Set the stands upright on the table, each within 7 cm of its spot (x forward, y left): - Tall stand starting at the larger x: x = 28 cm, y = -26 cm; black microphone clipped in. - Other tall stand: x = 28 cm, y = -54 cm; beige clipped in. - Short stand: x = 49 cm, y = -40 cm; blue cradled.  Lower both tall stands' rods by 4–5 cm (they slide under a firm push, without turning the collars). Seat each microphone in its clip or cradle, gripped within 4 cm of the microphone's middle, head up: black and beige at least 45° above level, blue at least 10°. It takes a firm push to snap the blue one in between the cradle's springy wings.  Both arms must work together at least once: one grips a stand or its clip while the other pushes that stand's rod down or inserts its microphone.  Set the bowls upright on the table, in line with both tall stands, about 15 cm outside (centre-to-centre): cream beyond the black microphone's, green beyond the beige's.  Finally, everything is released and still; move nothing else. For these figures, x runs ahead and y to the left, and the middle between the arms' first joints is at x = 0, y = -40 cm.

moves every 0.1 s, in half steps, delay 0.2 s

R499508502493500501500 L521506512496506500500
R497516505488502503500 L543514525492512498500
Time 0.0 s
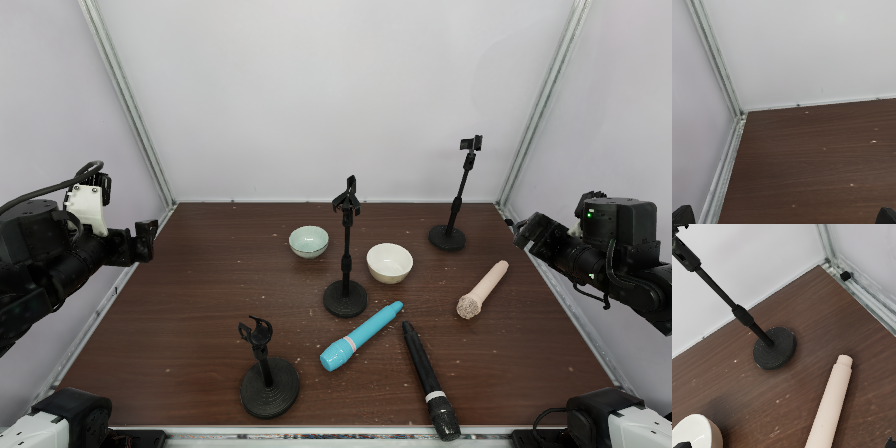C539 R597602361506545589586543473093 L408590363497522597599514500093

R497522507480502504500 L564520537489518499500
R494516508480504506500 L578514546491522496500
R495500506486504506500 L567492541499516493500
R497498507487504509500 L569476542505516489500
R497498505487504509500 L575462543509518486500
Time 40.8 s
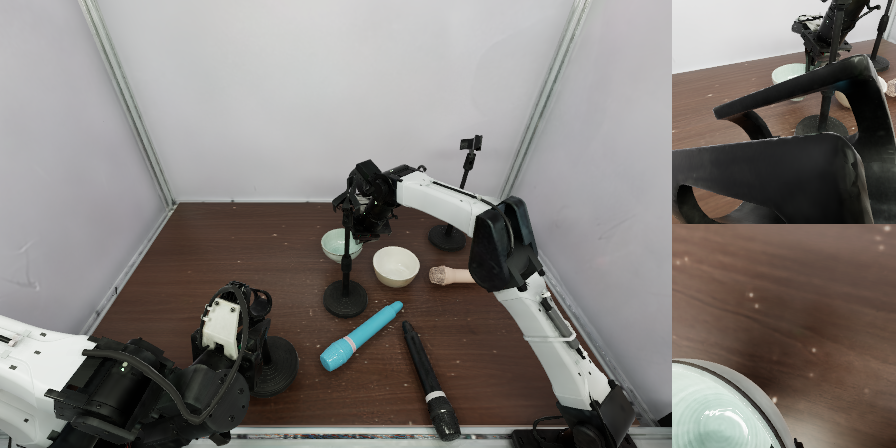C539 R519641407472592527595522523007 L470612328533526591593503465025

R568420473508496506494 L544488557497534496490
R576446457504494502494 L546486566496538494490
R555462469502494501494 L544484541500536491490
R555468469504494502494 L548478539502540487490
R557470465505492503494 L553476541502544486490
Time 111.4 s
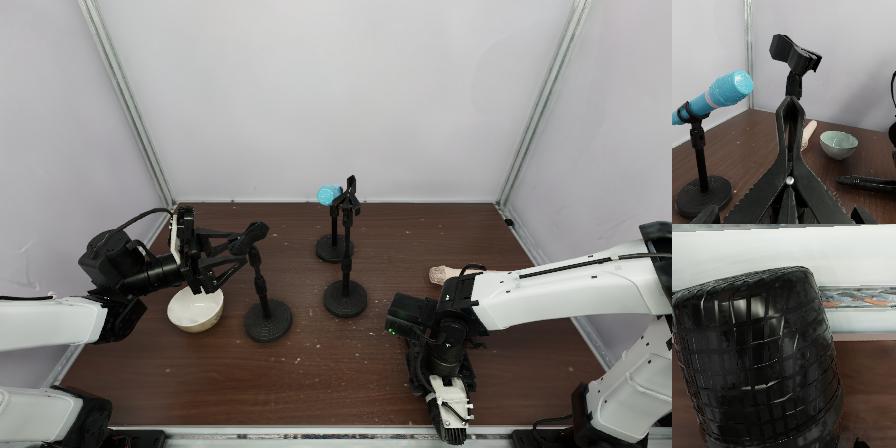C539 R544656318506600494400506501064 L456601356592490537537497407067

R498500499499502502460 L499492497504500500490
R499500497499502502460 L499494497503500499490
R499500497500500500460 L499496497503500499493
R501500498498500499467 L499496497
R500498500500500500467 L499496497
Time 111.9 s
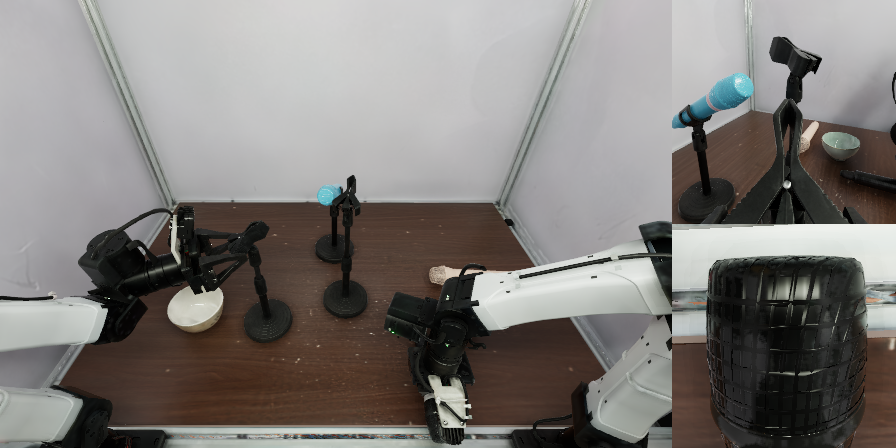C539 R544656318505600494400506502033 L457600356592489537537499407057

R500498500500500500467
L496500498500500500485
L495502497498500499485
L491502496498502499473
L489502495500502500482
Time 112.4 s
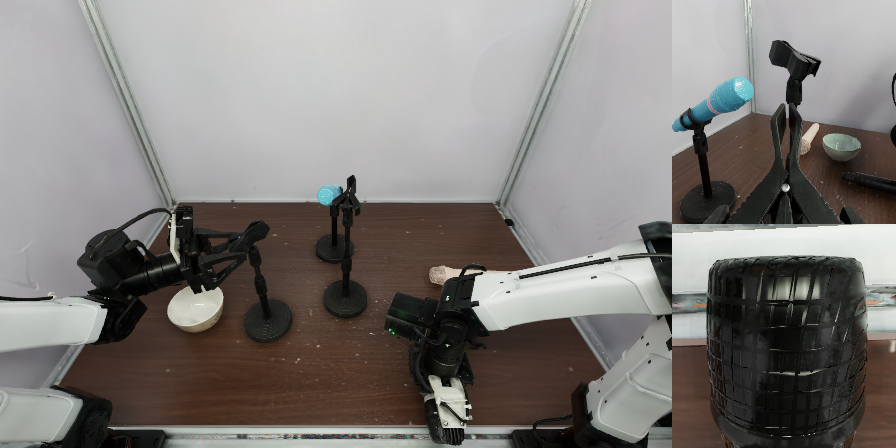C539 R544656317505600494400505502033 L457600356592489537537499407047

L492500494500502500460
L492500494500502500468
L495498493500502500473
L495498493501502498473
L495498496501500498473
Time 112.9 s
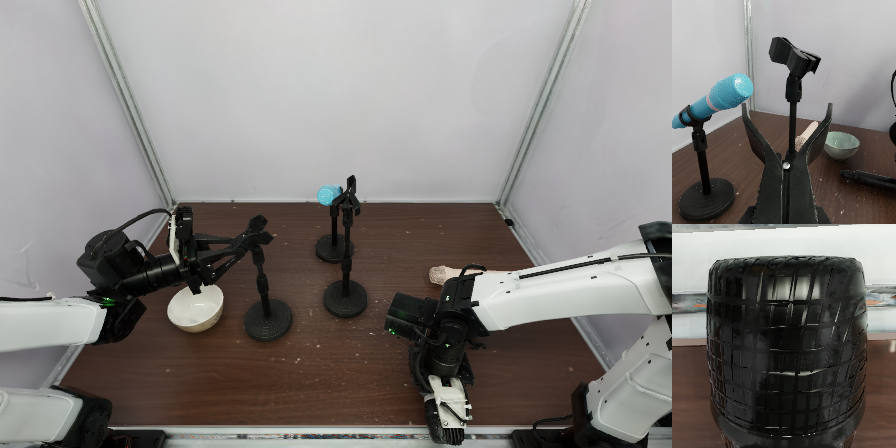C539 R544656317505600494400505502033 L456600356592489537537499407028

R500480500 L495498496
R500466500 L495498496
R500456500 L497498496
R496456503
R496458503
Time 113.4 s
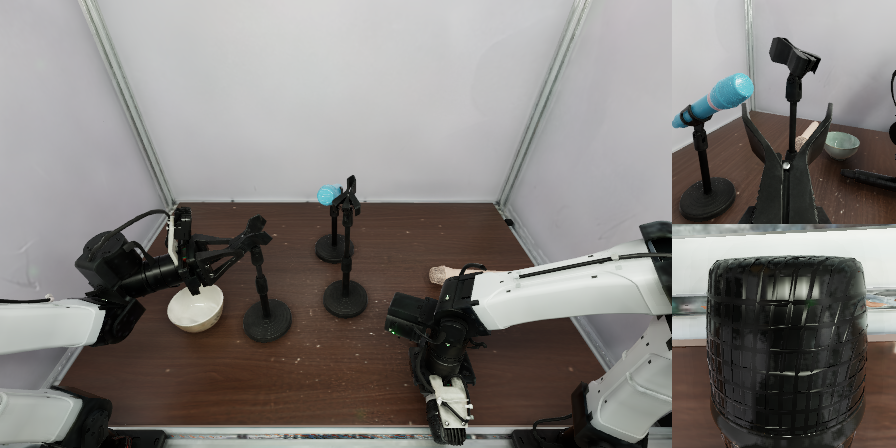C539 R544654317507600493400507502033 L456600355592489537537499407028

R500464500
R500466500
R499464502
R496464503
R496464503
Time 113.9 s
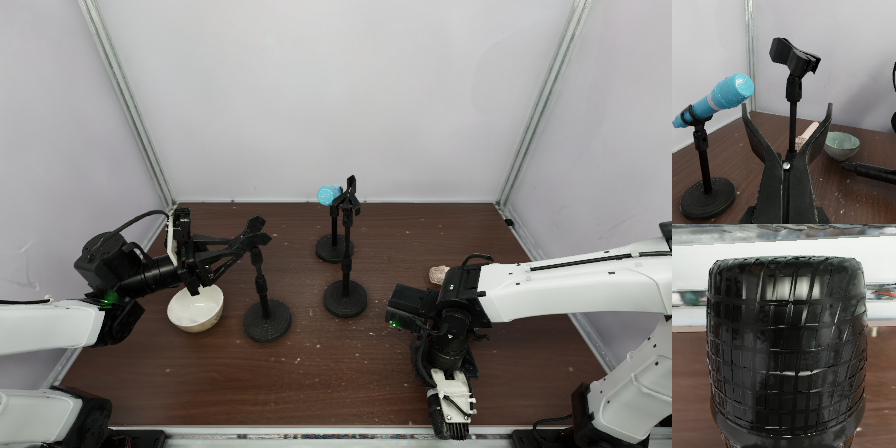C539 R544649317507600493400507502033 L455601355592489537537499407028

R496468503
R499474502
R499478502
R496482503
R496484503
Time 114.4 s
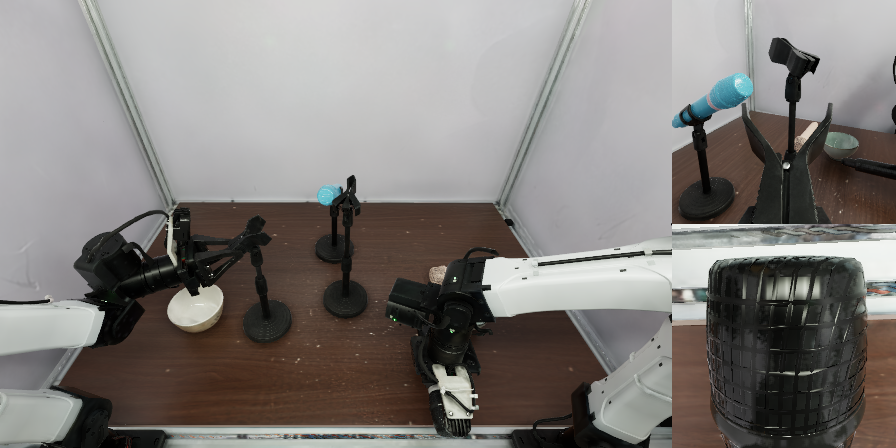C539 R544647317507600493400507502033 L455601355592489537537499407028

R494484504
R494484504
R494486504
R496490503
hold
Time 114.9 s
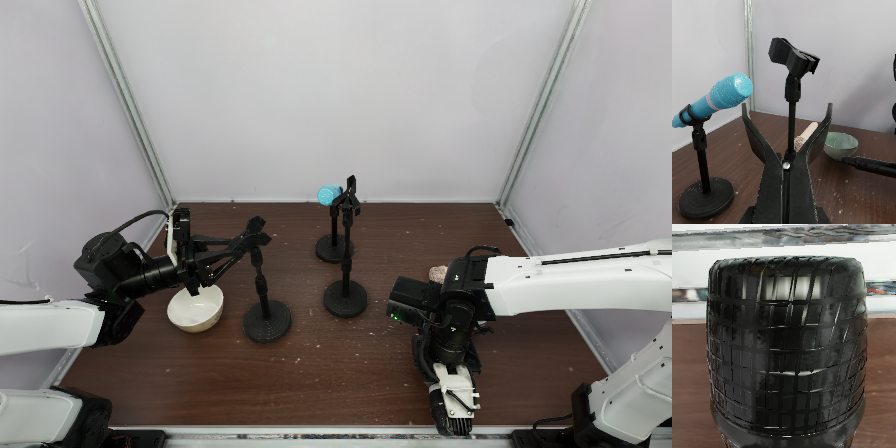C539 R544645317506600494400506502033 L455600355592489537537499407028

hold
hold
hold
hold
R487488505497506505490
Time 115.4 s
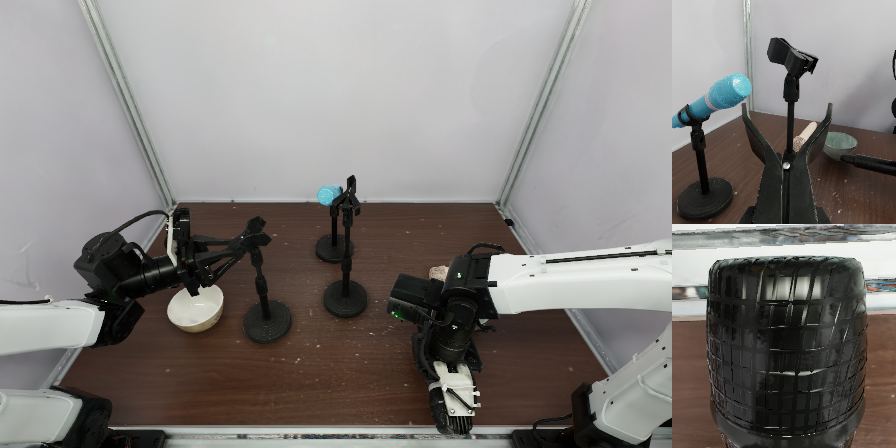C539 R544644317505600494400505502033 L456601355592489536536499407028

R474476508497514512490
R456456512493524519490
R446446512491532524490
R438436514487540527490
R434430517485546531490
R430428515483548532490
R430428517480550533490
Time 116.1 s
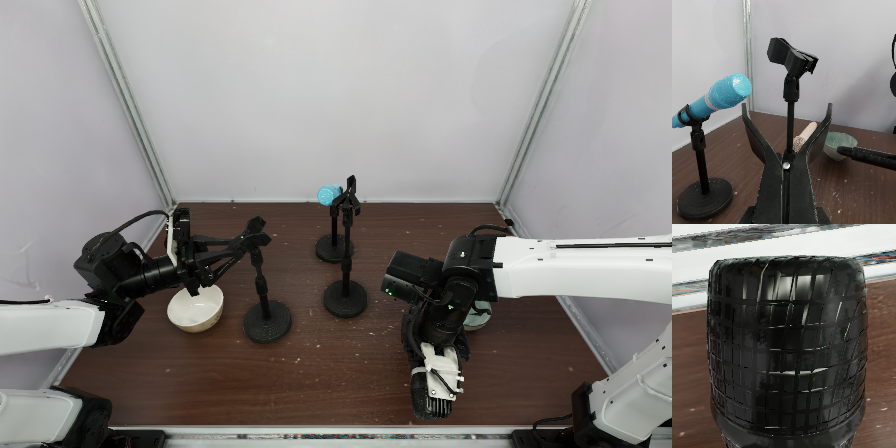C539 R533633321490599493402491518033 L456601355592489536536499407028

R427426518480550533490
R426426520480550533490
R423426523479548534490
R422428524479548534490
R417430529479550534490
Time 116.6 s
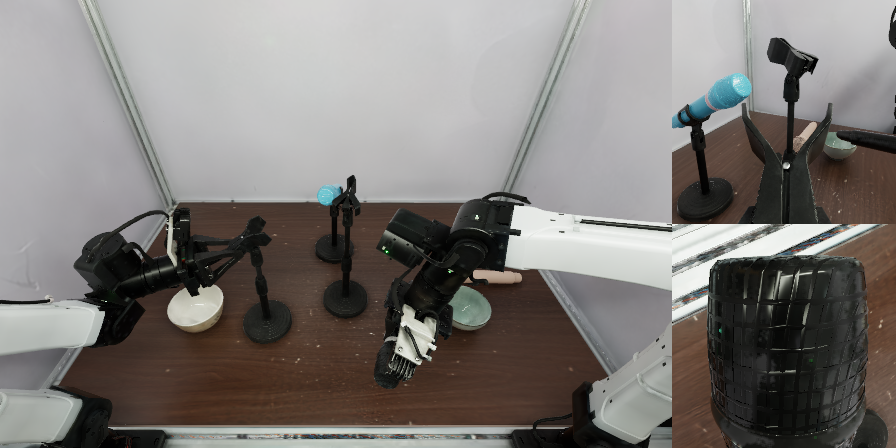C539 R522618324468594492414475544033 L456601355592489536536499407028

R410428535480550537490
R406424539481550540490
R401420539482548542490
R400416541482548542490
R398414542483548545490
